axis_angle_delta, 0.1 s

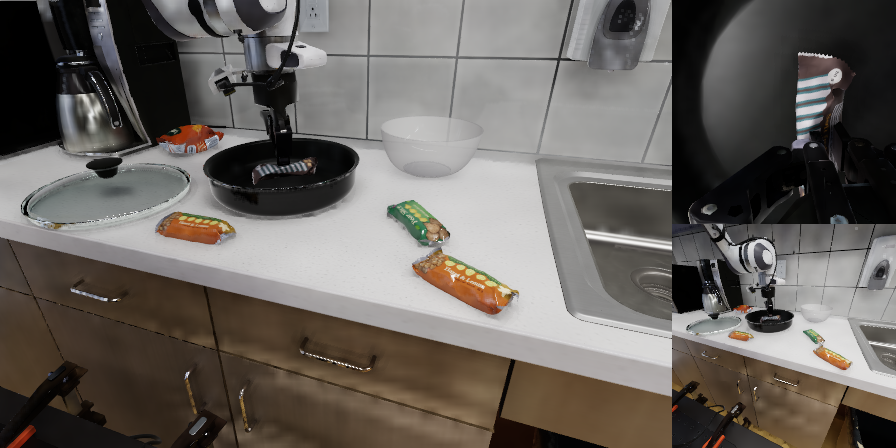R 627 -16 46, -2 -3 -100, 84 55 -4, 13. Camera 9 -336 293, 83 30 -47, 33 -94 -2

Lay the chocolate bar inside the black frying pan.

position: 0.5 0.5 -1.2; rotation: 0.72 -0.48 -0.51 2.3; gripper: 0.0
